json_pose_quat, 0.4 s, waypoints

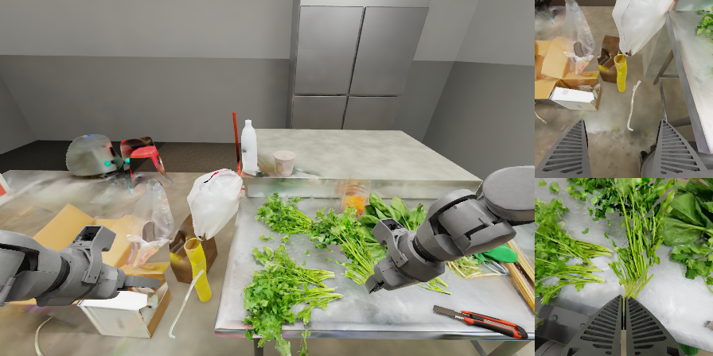R 388 -256 91, 27 8 -96, 25 -97 -1, 3. L 377 371 116, 50 1 -87, 1 -100 -1, 119. Base. Camera 42 26 636, 86 0 -51, 0 -100 1
{"right": {"position": [0.388, -0.256, 0.091], "rotation": [0.022, -0.982, -0.125, -0.141], "gripper": 0.003}, "left": {"position": [0.377, 0.371, 0.116], "rotation": [0.004, -0.966, -0.003, -0.257], "gripper": 0.119}, "base": [0.000, 0.000, 0.000]}

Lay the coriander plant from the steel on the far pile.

{"right": {"position": [0.441, -0.258, 0.128], "rotation": [0.050, -0.930, -0.330, -0.156]}, "left": {"position": [0.376, 0.370, 0.116], "rotation": [0.005, -0.966, -0.003, -0.257]}}
